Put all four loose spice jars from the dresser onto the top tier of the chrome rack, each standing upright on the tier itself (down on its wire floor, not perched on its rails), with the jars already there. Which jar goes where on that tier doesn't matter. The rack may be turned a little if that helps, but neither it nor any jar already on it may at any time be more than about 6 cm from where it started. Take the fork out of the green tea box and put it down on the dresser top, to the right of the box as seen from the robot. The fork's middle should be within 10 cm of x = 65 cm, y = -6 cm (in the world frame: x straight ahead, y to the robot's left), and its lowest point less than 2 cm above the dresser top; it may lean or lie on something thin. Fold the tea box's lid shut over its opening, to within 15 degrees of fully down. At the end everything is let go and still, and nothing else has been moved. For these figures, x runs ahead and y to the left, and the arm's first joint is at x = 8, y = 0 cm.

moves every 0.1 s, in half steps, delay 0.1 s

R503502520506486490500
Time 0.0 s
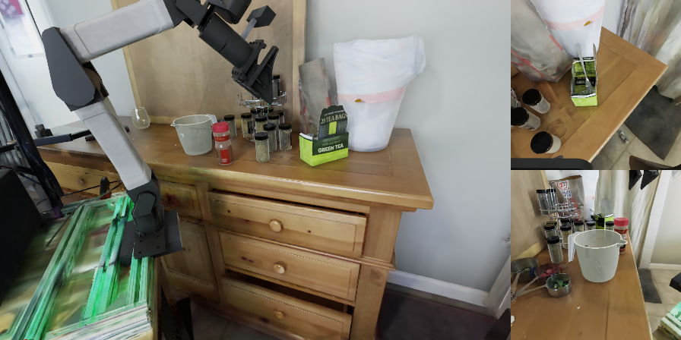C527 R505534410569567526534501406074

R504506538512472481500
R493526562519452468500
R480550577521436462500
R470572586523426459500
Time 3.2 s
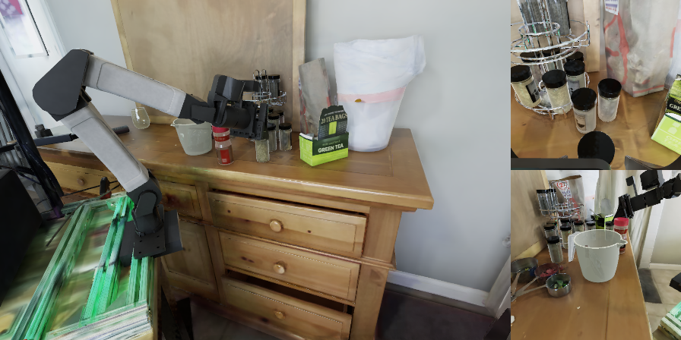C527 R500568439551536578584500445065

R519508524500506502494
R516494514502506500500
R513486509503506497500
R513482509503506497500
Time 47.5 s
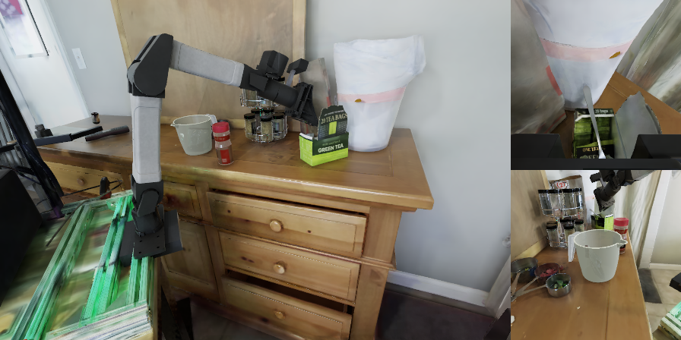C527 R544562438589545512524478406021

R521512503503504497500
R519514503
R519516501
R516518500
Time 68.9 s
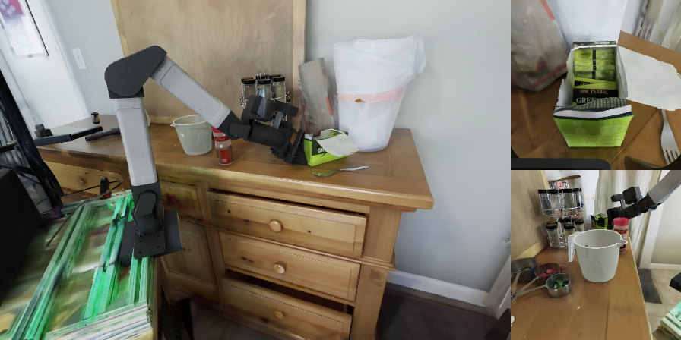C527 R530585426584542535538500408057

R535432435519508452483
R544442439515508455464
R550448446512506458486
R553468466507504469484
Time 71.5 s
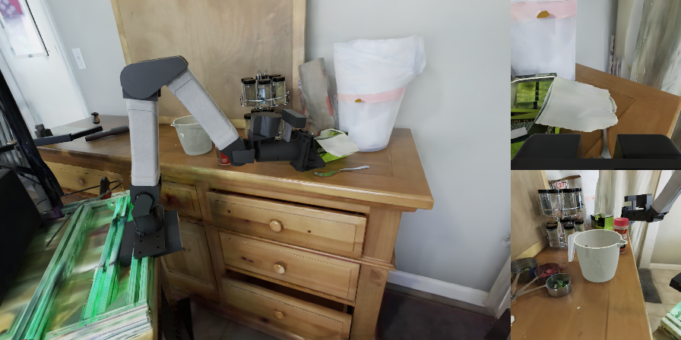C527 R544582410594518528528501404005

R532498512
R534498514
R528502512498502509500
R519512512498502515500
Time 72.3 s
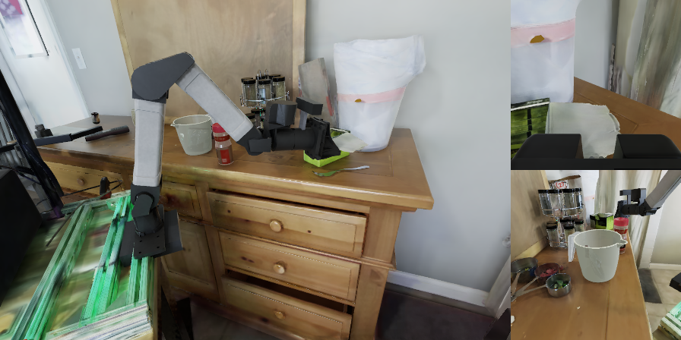C527 R555575413595516528529500404005

R468480521490496534500
R459468527489496536500
R456458532487496538500
R454460530486496543500
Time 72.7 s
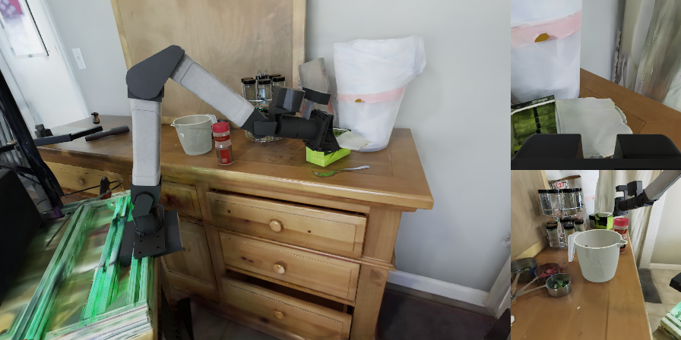C527 R554571417591528531532501405005

R453470526483496548500
R450478521482498550500
R449486519478498551500
R450502521477498555500
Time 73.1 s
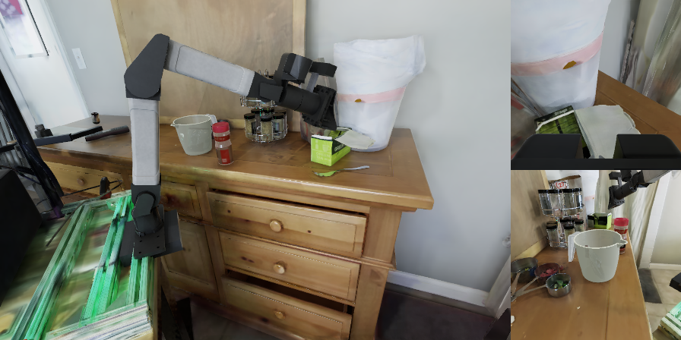C527 R554558424585540534536502407005

R452532523474500560500
R452558523473502563500
R457568525473506556500
R464562530477508547500
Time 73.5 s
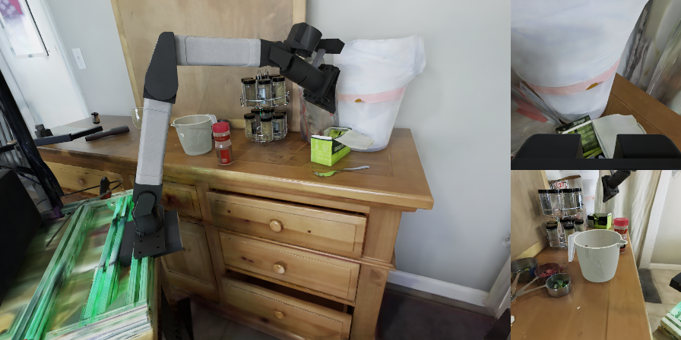C527 R554551432577554534540501408005

R472558530485508531500
R479556530492508518500
R477562516493508514500
R480570509495506512500
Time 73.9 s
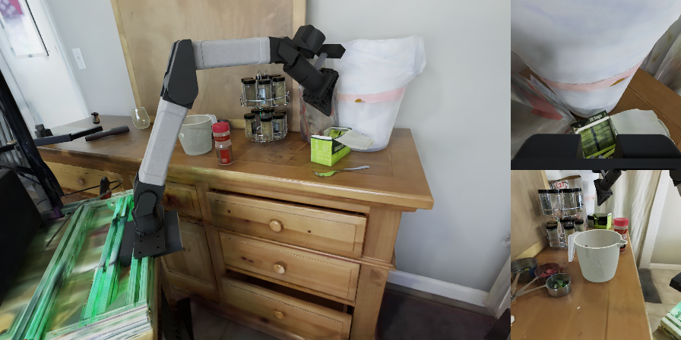C527 R553555440571562532541501409005

R479582499493506514500
R475586492492506517500
R482556492493506512500
R488534495496506507500
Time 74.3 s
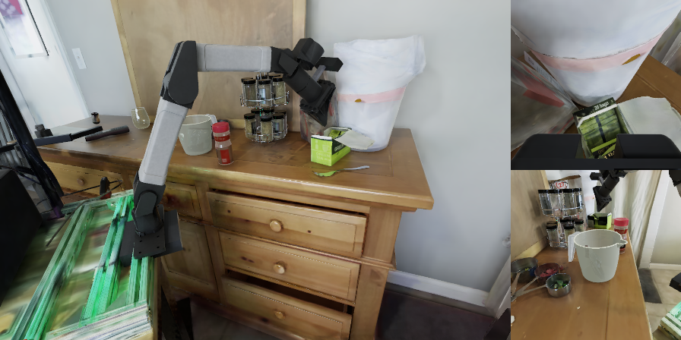C527 R551564441568567531541501409005

R491526496497506505500
R491526496497506505500
R482502492495506505500
R472478488494506508500
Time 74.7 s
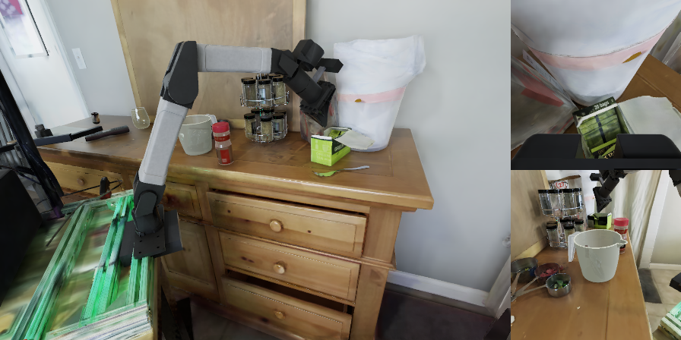C527 R551564441568566531541501409005

R453456479497502503525
R435432471500498498525
R409428457501496496540
R385428447502494493529
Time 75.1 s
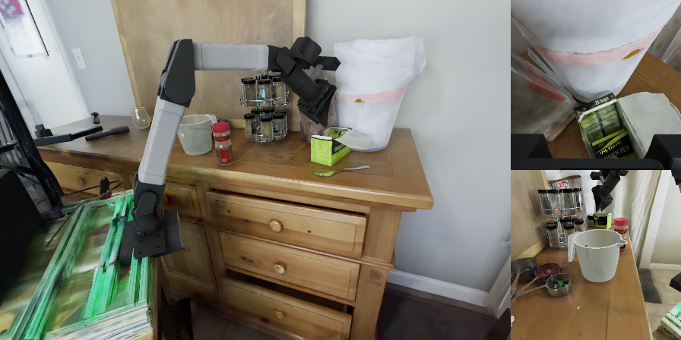C527 R547561440568567530540500408037

R396432448502496493533
R415440460502496493512
R451460479503496495507
R466488486
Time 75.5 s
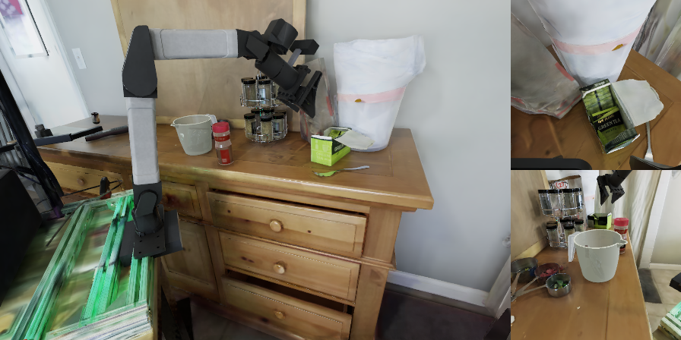C527 R534550433571563532541500409075

R475504492
R477508491497496505500
R479504491
R479502491
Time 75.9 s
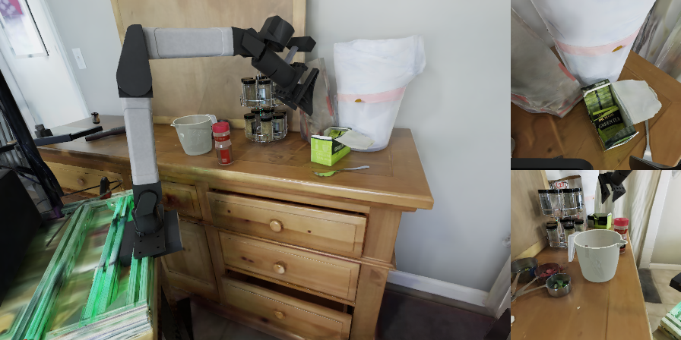C527 R533549433571562533542500409074

R482500492
R485494491
R488494493
R492500494
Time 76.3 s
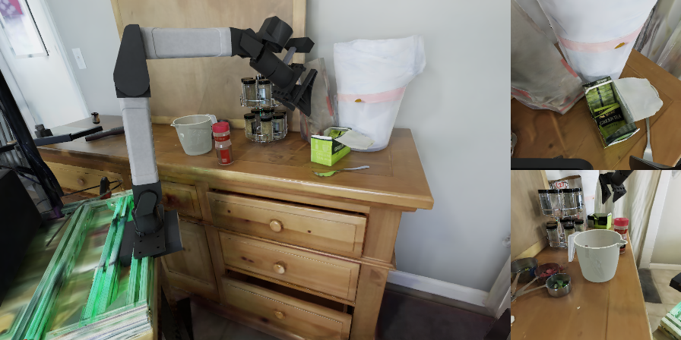C527 R531549432570562534543500410074

R495506495
R497510497
R500510498
R501508498
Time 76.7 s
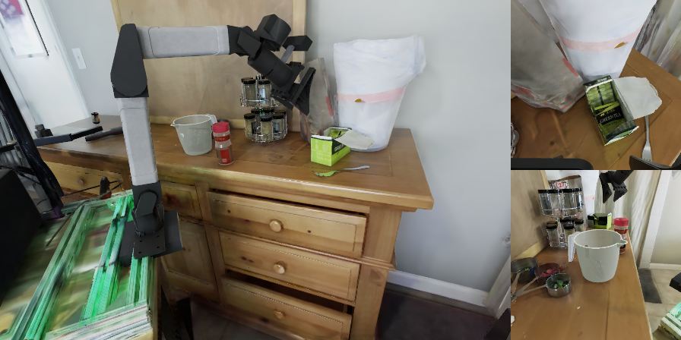C527 R530549432570563534543500410074

R504506499
R504504499
R504502501
hold
